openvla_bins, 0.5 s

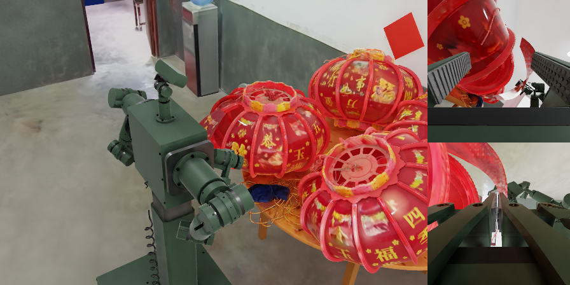R -26 49 1847, -35 -8 93, -89 32 -31, 2. L -118 -31 2069, 79 -30 -53, -61 -28 -74, 83. Base. Head 0 34. Camera 1298, 0 -83 -56

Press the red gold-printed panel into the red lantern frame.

128 128 128 128 128 128 0 128 139 136 128 128 128 254 128 128 128 128 128
